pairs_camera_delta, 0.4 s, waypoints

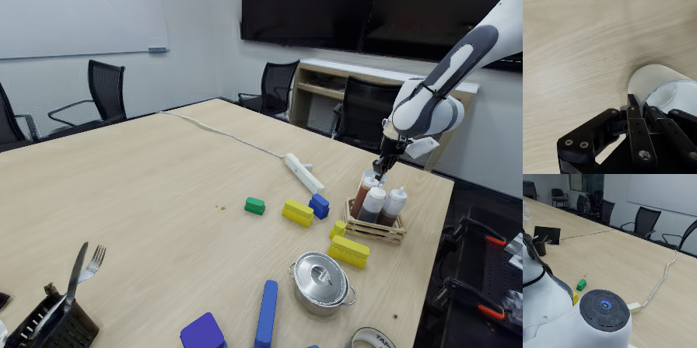R 437 12 837, -5 82 57, -83 28 -48, 6. Camera 534, 5 -82 -57

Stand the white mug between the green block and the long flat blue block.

position x=+5 y=-61 z=-44 rotation rx=+0.0 ry=+0.0 rz=-0.1 grip=-6
